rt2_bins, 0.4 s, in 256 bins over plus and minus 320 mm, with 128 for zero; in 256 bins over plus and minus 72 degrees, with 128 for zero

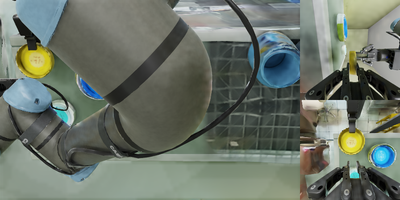R -710 -142 -27, 0 0 -100, 71 -70 0, 26. L -628 -56 -64, -71 -70 0, 0 0 100, 23. Camera -188 -180 852, -34 -20 -92, 67 -74 -9

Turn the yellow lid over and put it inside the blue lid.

0 143 132 130 128 128 128 178 128 128 128 128 128 128 255
